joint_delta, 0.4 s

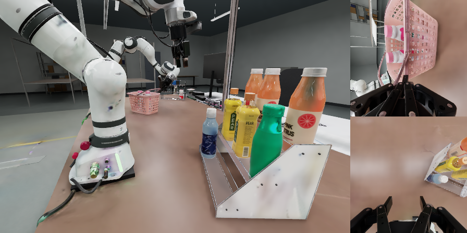R joints 9 -43 10 -143 3 109 15, 343 -403 395, 16 0 -99, 3 -100 0, 68. L joints 3 30 -21 -103 -29 93 -129, 426 254 184, -68 -46 -57, 47 32 -82, 0. Camera 19 -1100 377, 37 88 -29, 92 -38 0

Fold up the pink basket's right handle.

R500500500500500500500499 L515440498463486473501499
